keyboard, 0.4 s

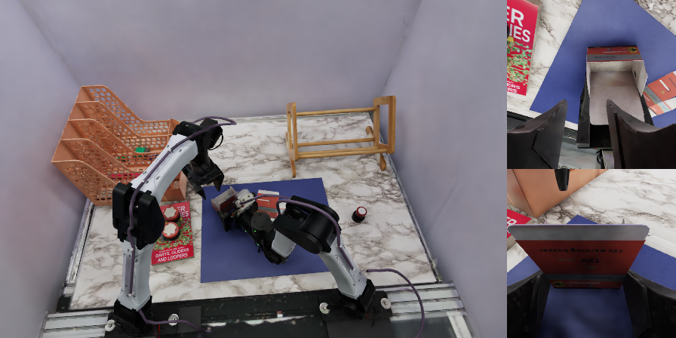R -96 898 459, -65 6 75, 76 1 65, 81. L -155 812 473, -5 100 3, 81 2 59, 46. Camera 934, -1 83 56, 100 2 0

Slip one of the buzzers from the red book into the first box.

R> x12 L> a43 f5 s35 e7 z13
